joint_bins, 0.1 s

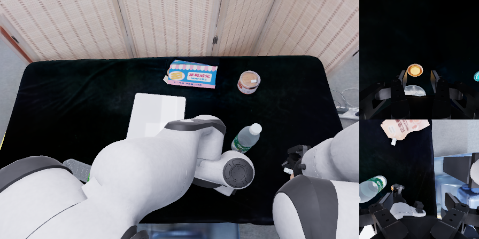R joints -1 -40 1 -154 0 113 45, 327 -254 302, -3 0 -100, -100 2 3, 85. L joints -26 32 -13 -123 63 166 64, 440 -164 35, 31 -12 -94, 42 91 2, 41. Camera 240 -6 857, 39 4 -92, 8 -100 -1

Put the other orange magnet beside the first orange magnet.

128 128 128 128 128 128 128 255 128 128 128 128 128 128 128 124
